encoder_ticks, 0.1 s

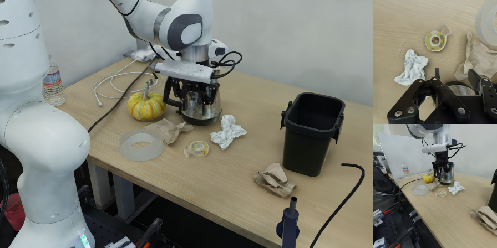R joints -6 -1 -1 -139 2 139 -20, 482 -64 111, 0 0 -100, -17 99 0, 55. Camera -353 -562 695, 71 45 -55, 53 -85 -1
1976,2032,2035,467,2072,3632,1820,55

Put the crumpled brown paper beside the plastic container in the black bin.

1989,2037,2047,446,2073,3658,1793,55
